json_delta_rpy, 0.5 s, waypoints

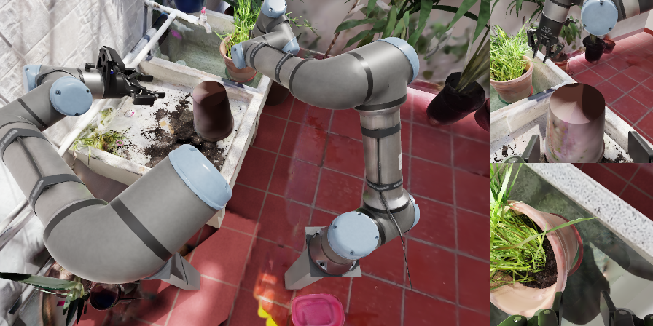R 785 -59 270, 34 21 -92, -89 -25 -39, 39. L 432 243 456, 46 -70 -54, -83 -55 0, 83. Camera -183 -19 1080, 48 0 -88, -1 -100 -1

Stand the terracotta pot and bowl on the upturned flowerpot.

{"right": {"position": {"x": 39.4, "y": 11.0, "z": -23.2}, "rotation": {"roll": -6.7, "pitch": -0.1, "yaw": 1.6}}, "left": {"position": {"x": -15.9, "y": 6.0, "z": 7.3}, "rotation": {"roll": -0.3, "pitch": 0.0, "yaw": 6.3}}}
